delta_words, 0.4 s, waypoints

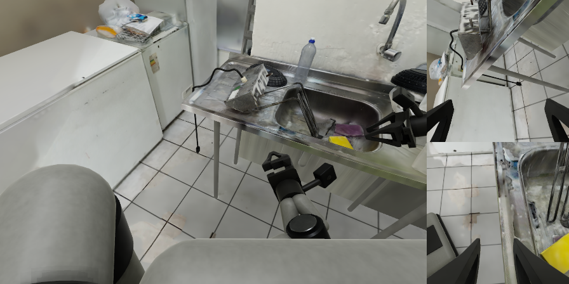R 458 427 440, -64 65 40, 54 2 84, 32. L 179 468 348, 3 33 94, 46 83 -30, 89. Base. Camera 573, 0 73 69, 100 0 0

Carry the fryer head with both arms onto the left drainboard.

R right 0 tipaway 0 close 1 B513499523
